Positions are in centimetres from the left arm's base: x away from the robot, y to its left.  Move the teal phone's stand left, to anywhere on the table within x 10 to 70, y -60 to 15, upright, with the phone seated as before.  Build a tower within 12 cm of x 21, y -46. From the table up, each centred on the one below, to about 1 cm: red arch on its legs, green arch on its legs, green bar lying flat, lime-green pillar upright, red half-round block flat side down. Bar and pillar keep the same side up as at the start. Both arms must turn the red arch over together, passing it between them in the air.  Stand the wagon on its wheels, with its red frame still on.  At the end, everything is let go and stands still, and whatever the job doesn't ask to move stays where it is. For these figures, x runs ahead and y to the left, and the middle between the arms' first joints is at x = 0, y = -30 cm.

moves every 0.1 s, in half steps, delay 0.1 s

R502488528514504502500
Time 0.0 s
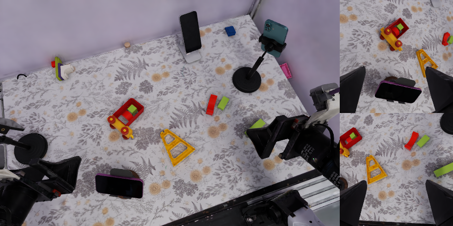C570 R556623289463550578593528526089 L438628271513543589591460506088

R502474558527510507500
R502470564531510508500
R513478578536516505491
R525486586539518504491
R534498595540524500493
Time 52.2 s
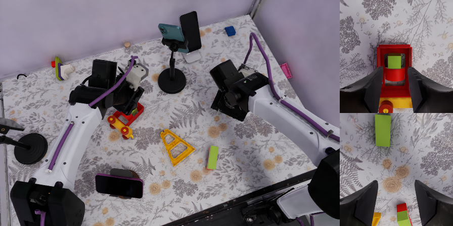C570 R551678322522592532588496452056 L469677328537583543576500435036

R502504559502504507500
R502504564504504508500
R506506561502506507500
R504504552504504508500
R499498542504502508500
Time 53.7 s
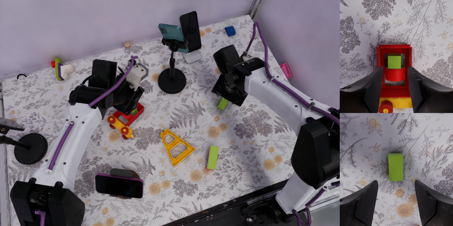C570 R553683335523592533585498447056 L469677328537583543576500435036

R499510502496498505500
R499510502498498506500
R499508502
R497506501
R498504499
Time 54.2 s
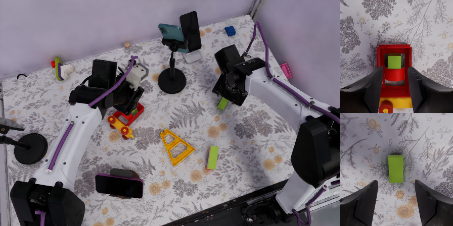C570 R553684335521592532585499447056 L469677328537583543576500435036

hold
hold
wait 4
R501512504
R499524508504500501500
R499542508
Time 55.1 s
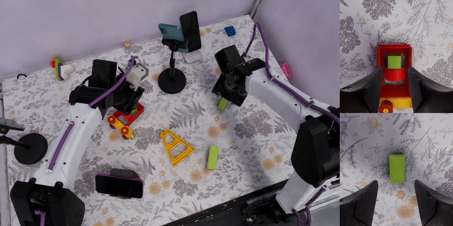C570 R553685335520592532585500448056 L469677328537583543576500435036

R501552504
R499546504502500501500
R499538504500500500500
R498518508
R498506508
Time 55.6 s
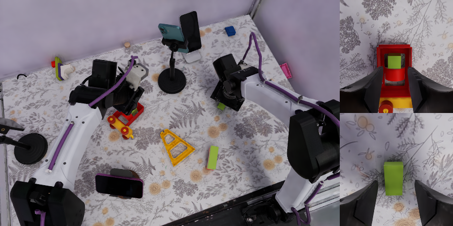C570 R553695334521593531585499448056 L469677328537583543576500435036

R498498506
R498496506
R499498504
R499498504
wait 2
R499498502502500501460
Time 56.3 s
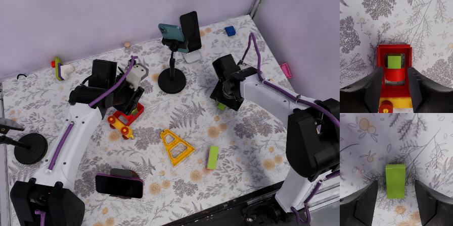C570 R553695334520593531585499448056 L469677328537583543576500435036

R499498502502500501460
R499498502500500500460
R500498500500500500476
R500498500500500500476
R500498500500500500476
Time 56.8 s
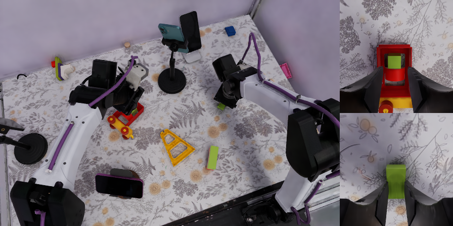C570 R553695335520593532585499448024 L469677328537583543576500435036

R498474508502500501490
R495450515506500502490
R495426503504498501490
R495404488504496501490
R492408453506486500490
R483416429511478499490
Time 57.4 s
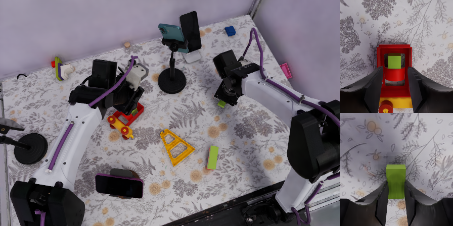C570 R553689335520592532585500448024 L469677328537583543576500435036

R476432412515474501490
R469454402511470499490
R469466408508472501490
R470468417508474501490
R477472442508482501490
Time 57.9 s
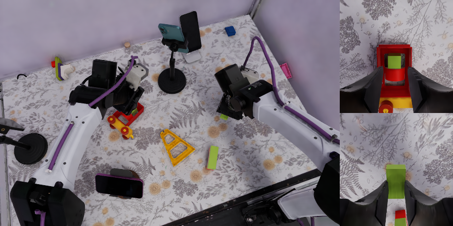C570 R550679317514591539592502462025 L469677328537583543576500435036

R478474438504486501490
R483478429497490501490
R486482407491490501490
R490484413489494501490
R485482409488498505490
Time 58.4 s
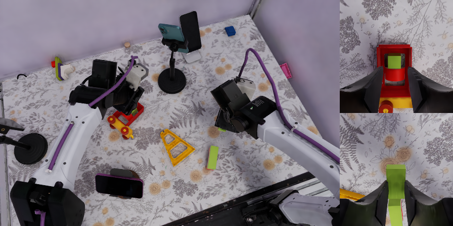C570 R546676305509591540596503471025 L469677328537583543576500435036

R482484406486502506490
R478484394483502507490
R483486415486504506490
R482494425492504499490
R482502433497502495490
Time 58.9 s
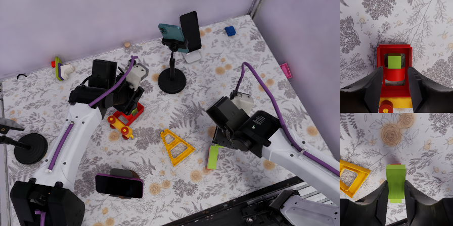C570 R542673293505593536596505473025 L469677328537583543576500435036

R479506434501500492490
R488504446506500489490
R499500464507504490490
R507504477507504492490
R513510485505504491490
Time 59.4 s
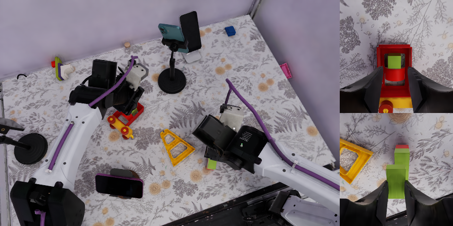C570 R535674283505593536597504478025 L469677328537583543576500435036

R516514490502504492490
R511514491504500493490
R509516492504500495490
R506518494504498495490
R503512497506498496490
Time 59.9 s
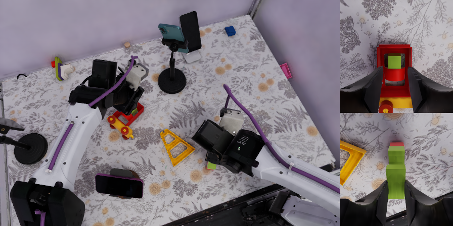C570 R537677282507594534597500478025 L469677328537583543576500435036

R502506501505498497490
R502502501505498497490
R502502501506500496490
R504502499504500495490
R504502499504500495490
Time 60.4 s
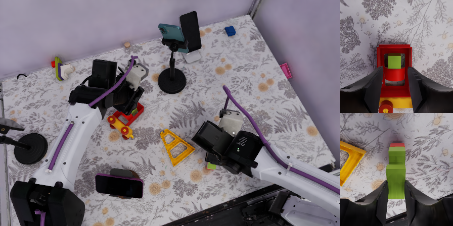C570 R537678282507593535598501478025 L469677328537583543576500435036

R504502499
R504502499
R504502499
R503502499
hold
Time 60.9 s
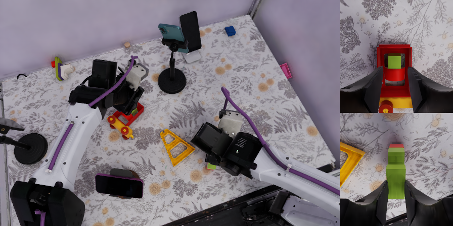C570 R537678282508593537598500479025 L469677328537583543576500435036

hold
hold
hold
hold
R497508501502500501490 L500508500
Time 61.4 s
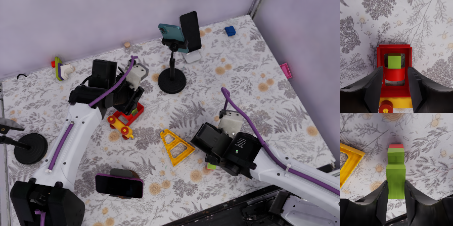C570 R538678282509593537598499478025 L469677328537583543576500435036

R497516503504500501490 L498518499
R497524503 L498526499
R496524505 L497532501
R493514508 L498520506
R491504508 L499510510
R491498510 L499504510
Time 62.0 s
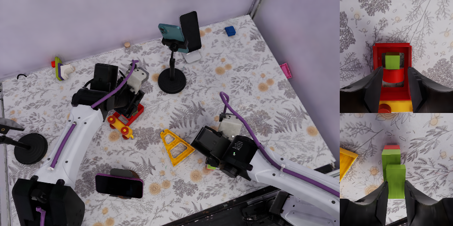C570 R539682281510592537598498478025 L469681327536583542576499435036

R491496508 L499502508
R494498506 L500504506
R494498504 L499504504
R494498504 L499504504
R497498503 L499506502
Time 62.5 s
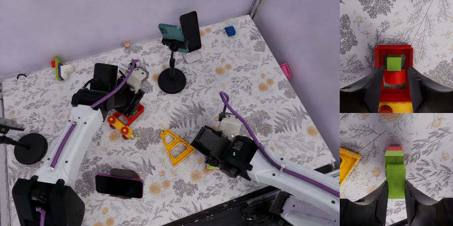C570 R538682282509592538598500478025 L469680328536583543576500435036

L501514503
L501524504500502500500
L501538503
L501550503
L501556498
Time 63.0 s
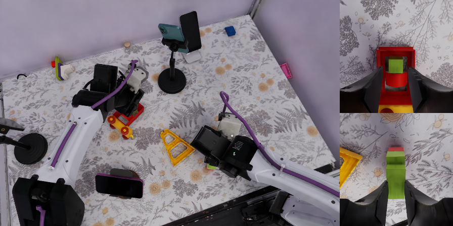C570 R538682282509592538598500478025 L468682329537582544576501435036

L501558498
L501548498
L502536501
R500498500500500500537 L501526503496502501465
R500498500500500500537 L502526501496502501465
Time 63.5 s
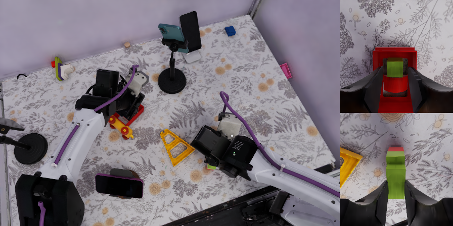C570 R538682282509592538598500478025 L468686328537582545576501436025

R500498500500500500535 L501526498496502501476
L503526499
L503524499
L501520498
L501520498
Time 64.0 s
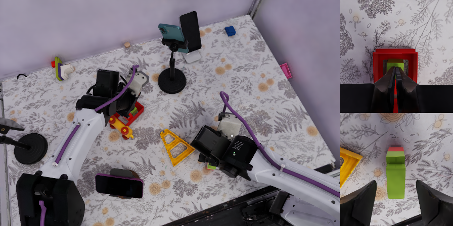C570 R538682282509592538598500478061 L469687329537581545576501435000

R494472504 L501494503
R489446507503500503500 L501466504499500502500
R499420504502500501500 L497442495496500501500
R516406497501500498500 L497418482493500502500
R555428486496496494500 L507408479496496501500
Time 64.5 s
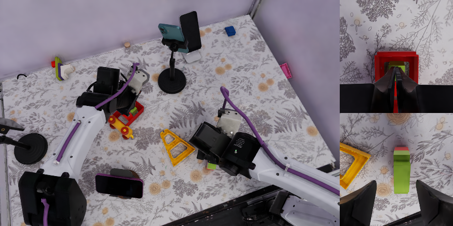C570 R536676283507592540598502478061 L469685330537582543576500435000

R588454482494492492500 L519412473498490499500
R609478481493490489500 L527426461496486501500
R590496481491490489500 L524428466498486499500
R586508475487482487500 L543424464504482499500
R582512474487476489500 L557424462507476498500
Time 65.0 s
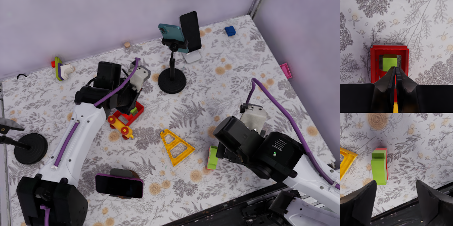C570 R549666283508590542598501479061 L472679327535584540578497438000

R595514474484472491500 L565428454509468499500
R574506478487474494500 L559432467511472497500
R568506478488474498500 L559436467511472497500
R569510476487476500500 L557438466511472497500
R581512476487480502500 L563440455511470499500
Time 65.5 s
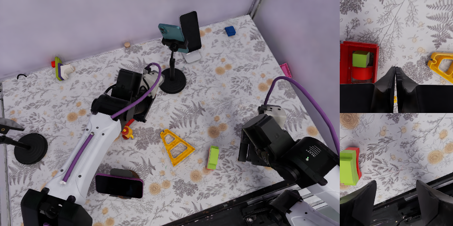C570 R566667281509591540599496486061 L483677318530586543585497447000

R557508479490480505500 L552442464511476497500
R554508482491478503500 L555436465514478496500
R558510483491478503500 L554436469514476496500
R576510487493482502500 L560436463514474496500
R559508487495482503500 L555438467514478496500
